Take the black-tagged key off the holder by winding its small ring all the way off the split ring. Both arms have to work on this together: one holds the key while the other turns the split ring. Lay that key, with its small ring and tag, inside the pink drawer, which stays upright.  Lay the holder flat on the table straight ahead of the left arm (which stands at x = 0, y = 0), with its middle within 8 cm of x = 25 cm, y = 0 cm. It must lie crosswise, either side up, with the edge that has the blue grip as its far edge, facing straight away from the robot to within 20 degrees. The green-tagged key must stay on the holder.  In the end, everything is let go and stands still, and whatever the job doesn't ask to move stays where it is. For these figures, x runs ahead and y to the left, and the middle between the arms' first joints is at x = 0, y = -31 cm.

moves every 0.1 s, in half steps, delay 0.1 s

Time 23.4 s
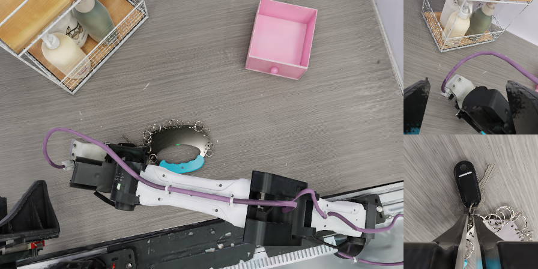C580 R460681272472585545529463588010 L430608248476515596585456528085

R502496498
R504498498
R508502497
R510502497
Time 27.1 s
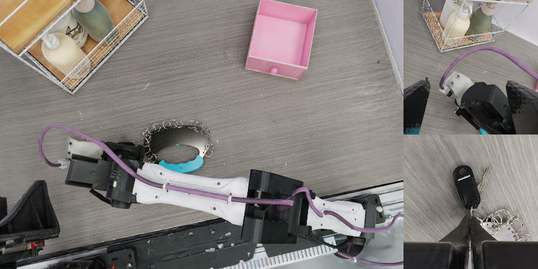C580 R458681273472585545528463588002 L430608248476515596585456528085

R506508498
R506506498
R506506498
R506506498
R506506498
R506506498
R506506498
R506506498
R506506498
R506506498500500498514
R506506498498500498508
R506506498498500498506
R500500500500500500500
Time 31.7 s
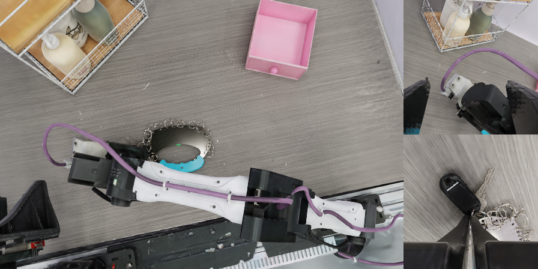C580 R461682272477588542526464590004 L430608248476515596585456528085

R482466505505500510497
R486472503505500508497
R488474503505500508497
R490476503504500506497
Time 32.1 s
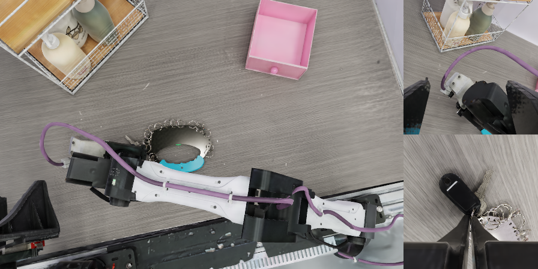C580 R460680272475587542527464589004 L430608248476515596585456528085

R492480503504500506497
R494480502504500504497
R494482504
R494484504
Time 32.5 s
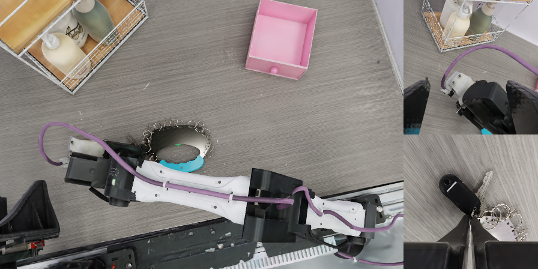C580 R460680273475587543527463589004 L430608248476515596585456528085

R496486502
R498490500
R500492500
R500492500
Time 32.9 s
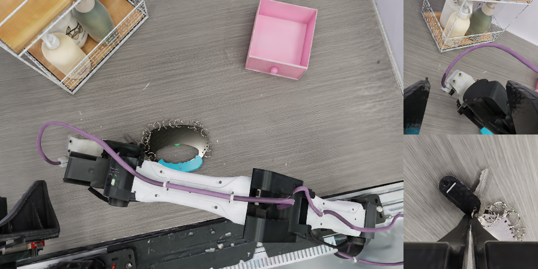C580 R460679273474586544528463589004 L430608248476515596585456528085

R500494500
hold
hold
hold
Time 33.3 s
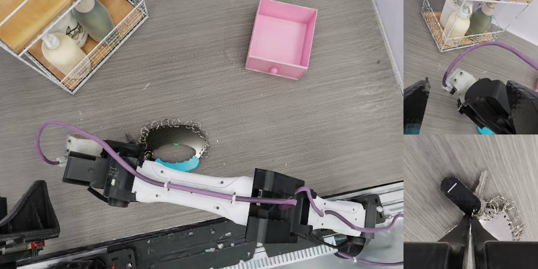C580 R459678273474586544528463589004 L430608248476515596585456528085

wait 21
R500500500500500500508
R500498500
R500496502
R498494502
R498494502
R496494502
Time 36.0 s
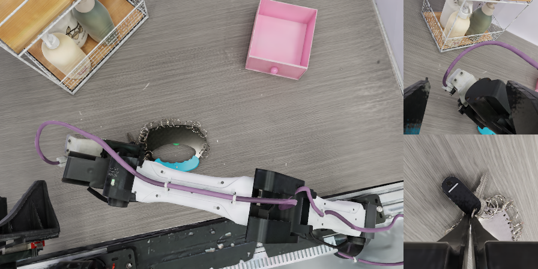C580 R459677273474586544528463589004 L430608248476515596585456528085

R498496502
R498496500
hold
hold
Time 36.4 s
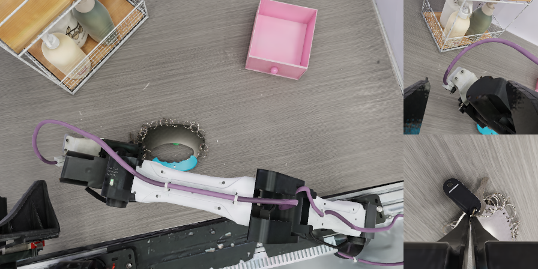C580 R459675273473586544528463588004 L430608248476515596585456528085

R500504500
R500504500
R500504500
R500504500
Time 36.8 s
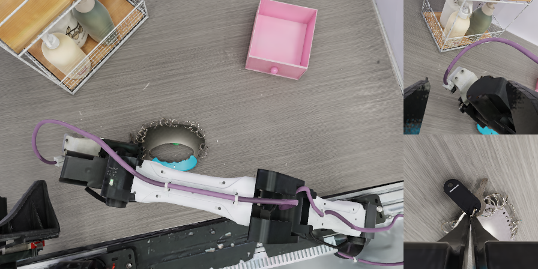C580 R459675273474586544528463589004 L430608248476515596585456528085

R500504500
R500504500
R500504500
R500504500
R500504500
R500504500
R500504500
R500504500
R500504500
R500504500
R500504500
R500504500
R500504498
R500504498
R500504500
R500504500
R500504500
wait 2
R500500500500500500490
R498498502
R498494502
R498490504
R498488502
R500488504
R502494502
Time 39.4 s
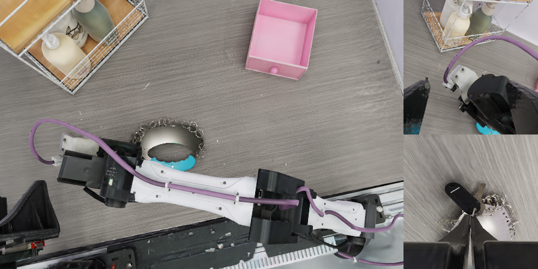C580 R458674273472585545528463588003 L430608248476515596585456528085

R504498502
R506502502
R506504502
R506504502
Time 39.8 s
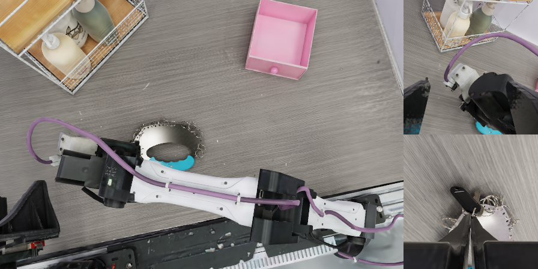C580 R458673273472585545528463588003 L430608248476515596585456528085

R504504502
R504506502
R504506502
R504504502
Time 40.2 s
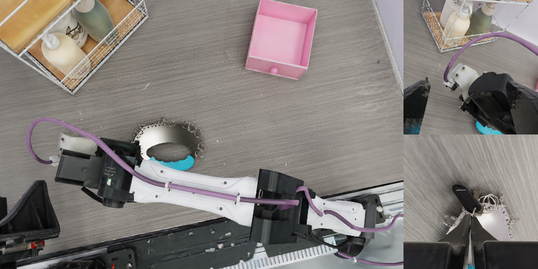C580 R458673273473585544528463589003 L430608248476515596585456528085

R502504502
hold
hold
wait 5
R498492502499500512498
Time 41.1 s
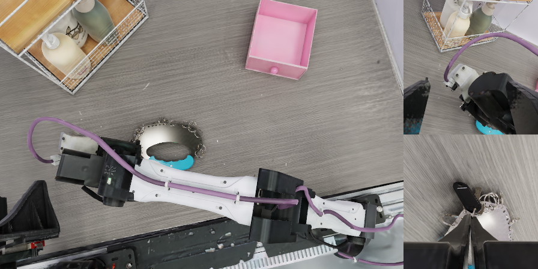C580 R458673274473585544528463588003 L430608248476515596585456528085

R496482504498500526498
R496470506497500536498
R483434509498502552498
R459398513499502566498
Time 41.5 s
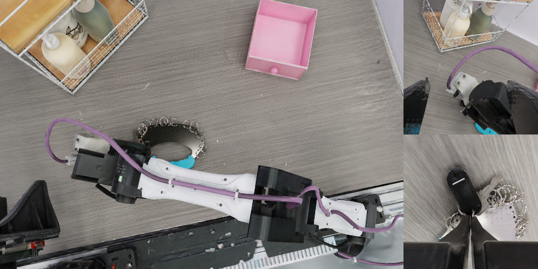C580 R463680274473586542528465589003 L430608248476515596585456528085

R453396511499502568498
R455404509499502568498
R456412507499502566498
R460412507499502566498
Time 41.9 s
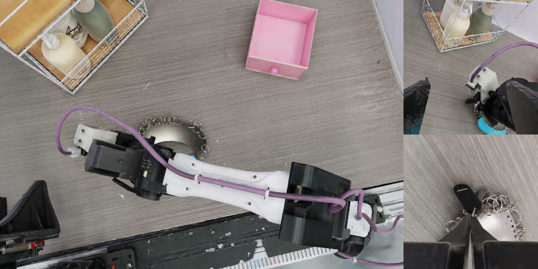C580 R462673276455579542535473589003 L430608248476515596585456528085

R457404509497502568498
R455396509497502572498
R455390511499502574498
R457386513499502574498
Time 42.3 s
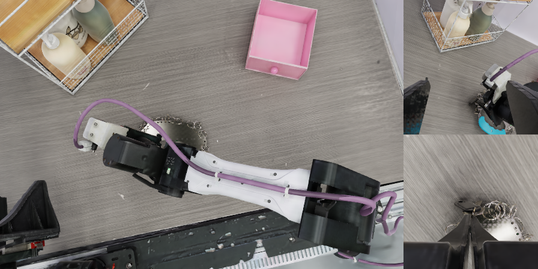C580 R461671277441570541541482590003 L430608248476515596585456528085

R457384513499502574498
R457378519497506574498
R460374523497512574498
R464368529495518577498
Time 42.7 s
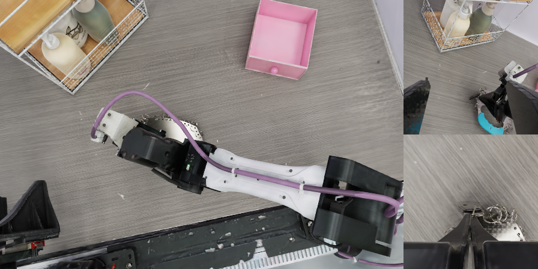C580 R459667279429557541546493589003 L430608248476515596585456528085

R468364532495522577498
R473358538493526577498
R475354544493528577498
R479352548495532577498
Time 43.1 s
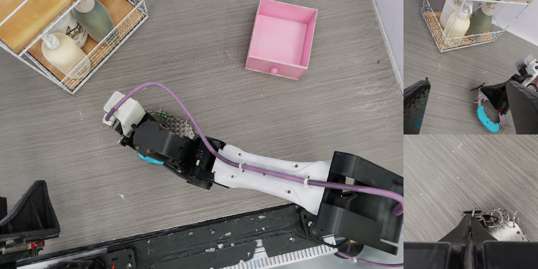C580 R457661284422542547555508583003 L430608248476515596585456528085

R485352549495532577498
R489356549495532575498
R493358549493532575498
R496368550493534575498
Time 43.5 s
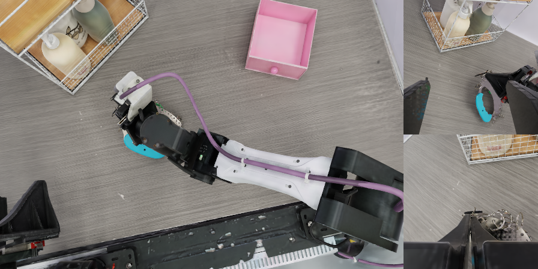C580 R455651291422526557562525574003 L430608248476515596585456528085

R497376548493534573498
R495388548487530571498
R495404548481526570498
R492420551477524568498
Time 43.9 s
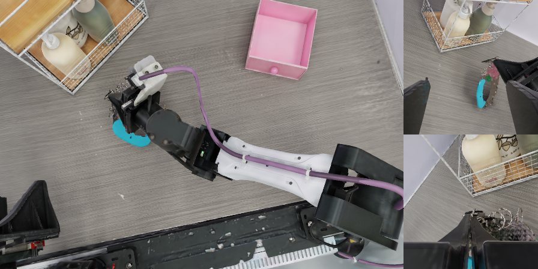C580 R454642297427511567565544562003 L430608248476515596585456528085

R490428551475524566498
R485430547473522566498
R485428543473520568498
R487428543473520568498
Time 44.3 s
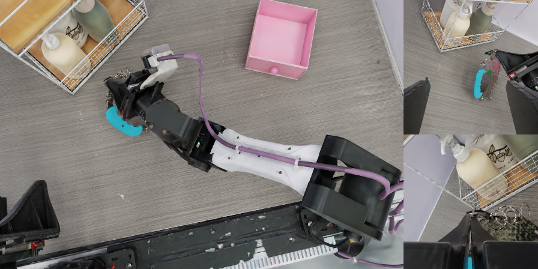C580 R453641304434508575561564547003 L430608248476515596585456528085

R489430545473520568498
R489434547473520568498
R489434547473520568498
R491438543474520564498
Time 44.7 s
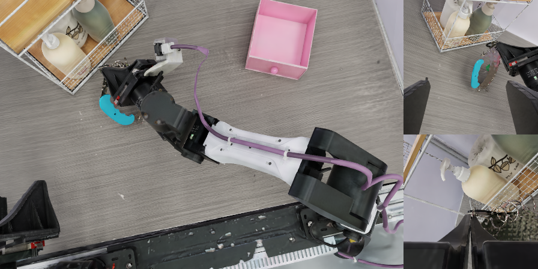C580 R452640310440506580549582530003 L430608248476515596585456528085

R495440536478518558498
R496444530482514551498
R497448520489510541498
R497454520489510537498
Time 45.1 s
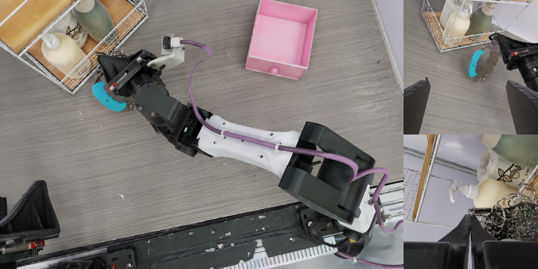C580 R450637315446504584534593517003 L430608248476515596585456528085

R497456520490510535498
R496456522488510535498
R496456522488510535498
R497456520490508531498
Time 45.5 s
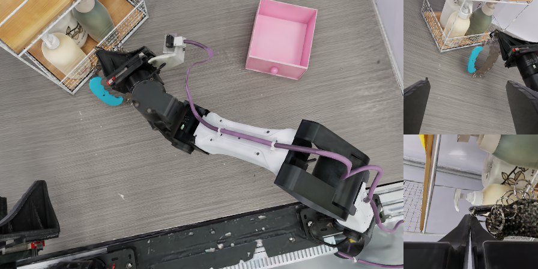C580 R450637318449505586526596509003 L430608248476515596585456528085

R499458514496506526498
R501460508500504522498
R500460504501504518498
R498460504503502518498
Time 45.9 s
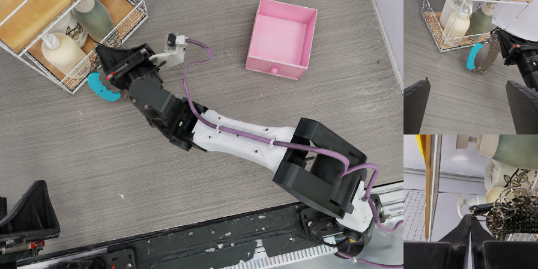C580 R450637319451506587521598505003 L430608248476515596585456528085

R498460504503502516498
R498462502503502516498
R498464502505502514498
R500472500505500510498
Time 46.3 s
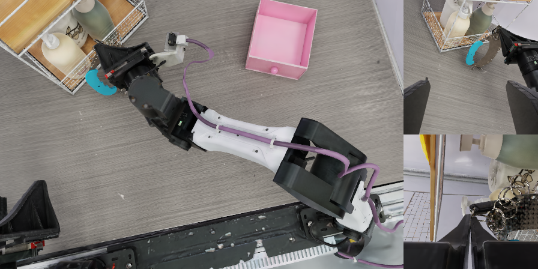C580 R450635320452505587517598504003 L430608248476515596585456528085

R500478500503500508498
R498484498
R498490498
R500492498
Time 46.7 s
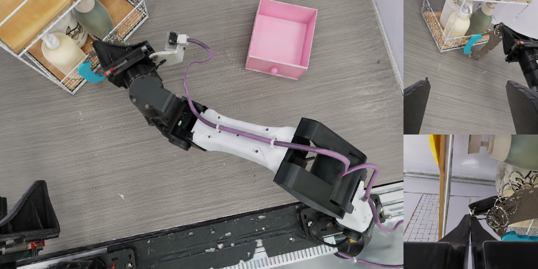C580 R449633320452502588514599505003 L430608248476515596585456528085

R500496498
hold
hold
hold
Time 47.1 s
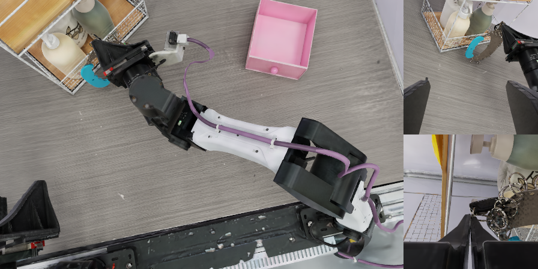C580 R449632320452502588513599505003 L430608248476515596585456528085

hold
hold
hold
hold
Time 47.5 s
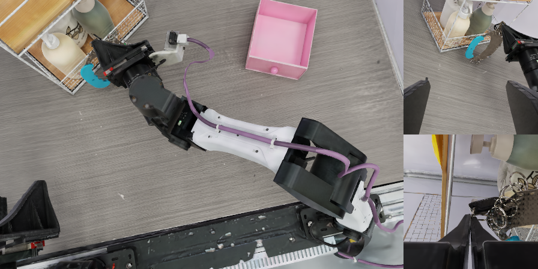C580 R449632320452502588513599505003 L430608248476515596585456528085

hold
hold
hold
hold
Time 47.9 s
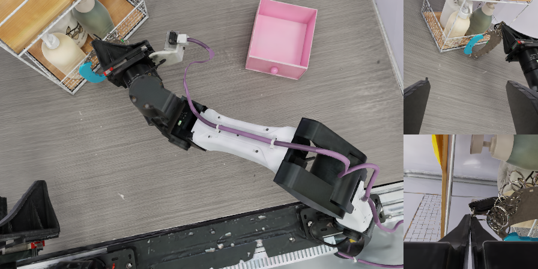C580 R449632320452502588513599505003 L430608248476515596585456528085

hold
hold
hold
hold
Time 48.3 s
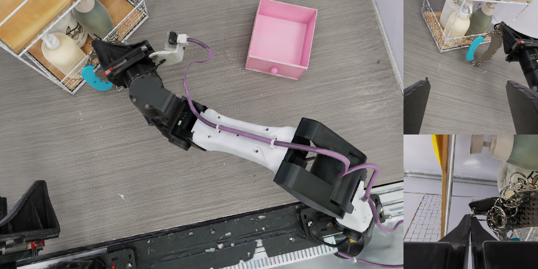C580 R449632320452502588513599505003 L430608248476515596585456528085

hold
hold
hold
hold
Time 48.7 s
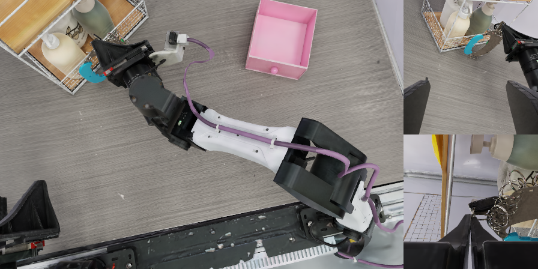C580 R449632320452502588513599505003 L430608248476515596585456528085

hold
hold
hold
hold
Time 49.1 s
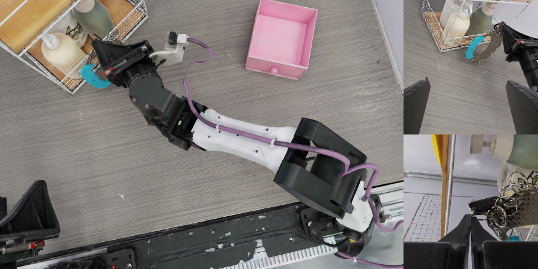C580 R449632320452502588513599505003 L430608248476515596585456528085

hold
hold
hold
hold
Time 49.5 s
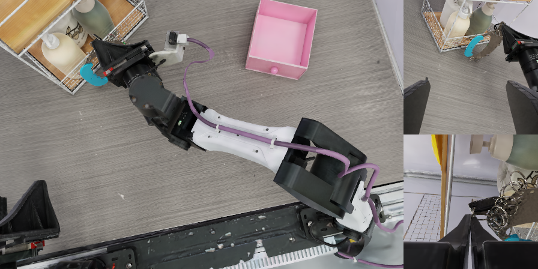C580 R449632320452502588513599505003 L430608248476515596585456528085

hold
hold
hold
hold
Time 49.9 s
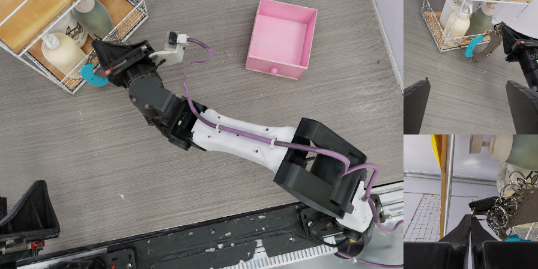C580 R449632320452502588513599505003 L430608248476515596585456528085

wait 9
R503504492508500503498 L500500500500500500460
R507510483515500507498 L500500500500500500460
R514516471517498509498 L500500500500500500460
R519522461515498507498 L500500500500500500468
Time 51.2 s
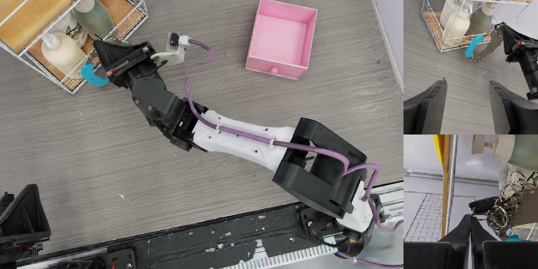C580 R450632320452499588511599508003 L430608248476515596585456528044

R518524449512498505498 L500500500500500500473
R520518440512498505498 L500500500500500500486
R525516434510498505498
R529518434510498503498
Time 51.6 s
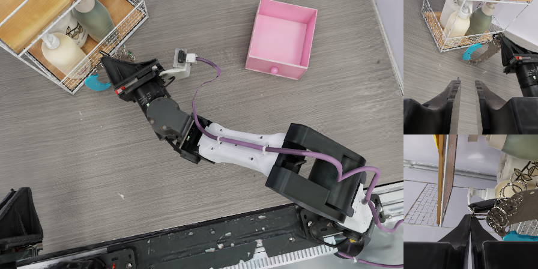C580 R453636312450494586509599512003 L430608248476515596585456528015

R533524435505498508498
R535530435501498510498
R535538435495498514498
R533546435489498519498
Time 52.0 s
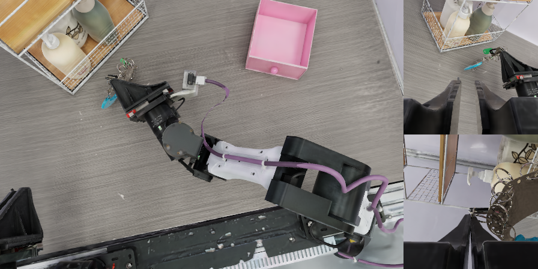C580 R457640302448491585506599514003 L430608248476515596585456528015

R530554442480496526498
R530562446470496530498
R527566454464496535498 L505510510492496499500
R525572458463496537498 L509522517482492497500
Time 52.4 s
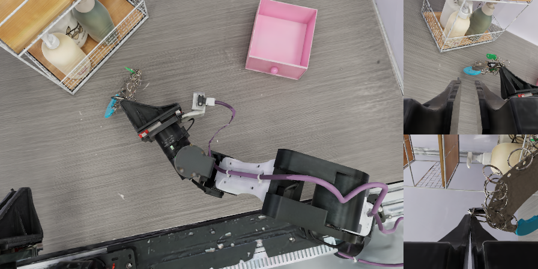C580 R461644292446491584493600506003 L430608248476515596586456528015

R521576462468496530498 L512530523470486494500
R520586467473494522498 L496534524462472495500
R518598471477492512498 L481532519462462495500
R516602475478492506498 L483532517463462493500
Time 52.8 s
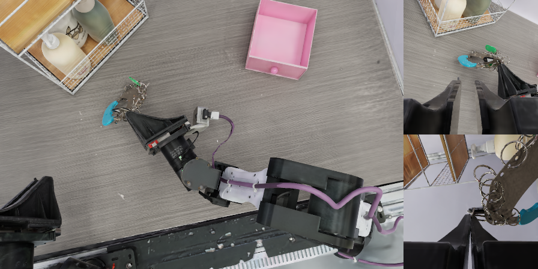C580 R463645286445491583474596493003 L436612253478529593586460533015

R515600479482492499498 L491536513463468493500
R513596479486494497498 L497534514463470493500
R509586483489494493498 L501536514461472493500
R507578485493496488498 L503536514461474493500
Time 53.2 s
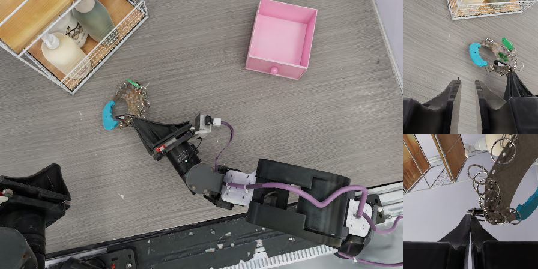C580 R465650284444493583468594487003 L437618258468548582579466551015

R505568488504498476498 L503536512462474495500
R503564490516500465498 L503534510462474495500
R503564490525500454498 L505532508461476493500
R503566490532502448498 L505532508461476493500
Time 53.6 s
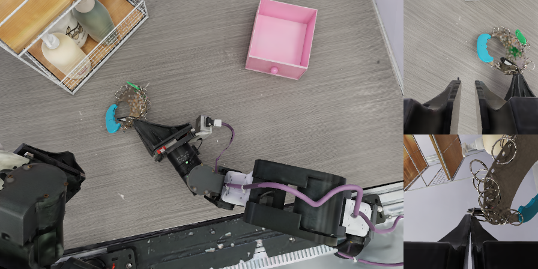C580 R465651284444492582471595490003 L440624263462564567573476564015

R505564492534502443498 L506534506459476491500
R505562492536502443498 L506532504459476491500
R505558492529500456498 L510534503457478491500
R505554492520500469498 L512538501457478491500
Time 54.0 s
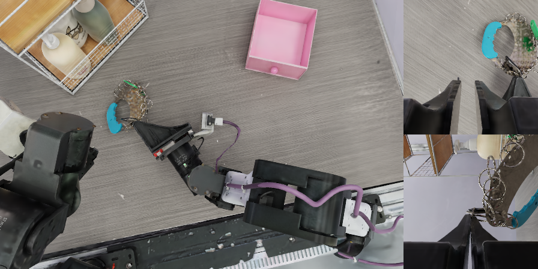C580 R465653284444491582490599504003 L443629268459577549566487574015

R505548492513498479498 L514536499459476489500
R507546491507498485498 L518536499463472485500
R505542492505498490498 L522536498468468476500
R504534494504498496498 L526536500474464470500
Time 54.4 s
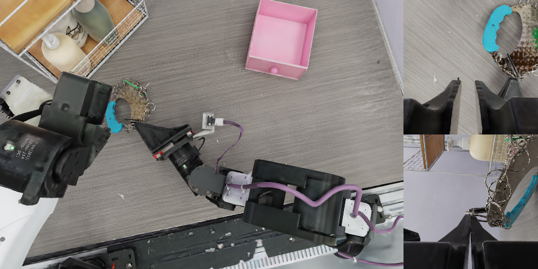C580 R466656283443493582501600509003 L447636273460587531558497582015

R502518496 L532538500477460466500
R500500496502498506498 L538538503479458465500
R500488498503500508498 L543538507481458463500
R500486500503500510498 L545538509479458463500
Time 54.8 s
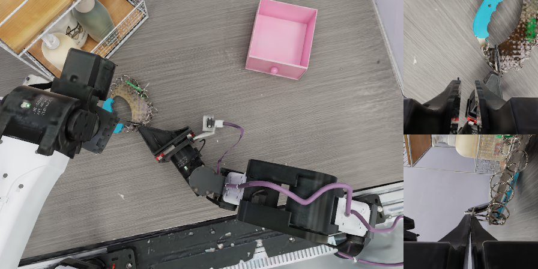C580 R466662283442496582506599509003 L452643277471594518543496590015

R500486500503500510498 L543534509481458465500
R502486502503500510498 L539528509484462467500
R502486502503500510498 L534522506486466473500
R502486502503500510498 L522510500491476481500
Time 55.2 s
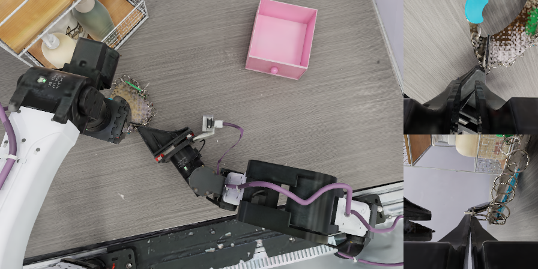C580 R466662282442496581506599509003 L458649279484599506526498596015

R502486502503500510498 L518506501491480485500
R502486502503500510498 L514504501491482487500
R502486502503500510498 L510508501491482487500
R502488502503500508498 L510510501491482489500
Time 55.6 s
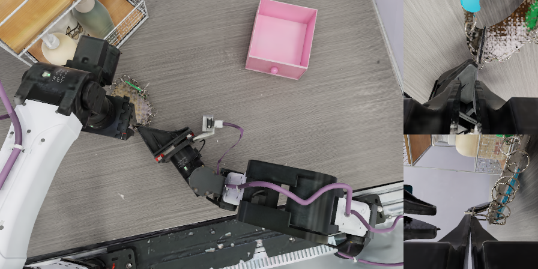C580 R466662282442496581506599509003 L462651281492600503518499598015

R500486500503500508498 L508508499491484489500
R500488500503500508498 L510508497489484489500
R500488500505500508498 L508510495489484491500
R500488500505500508498 L504506494489488493500
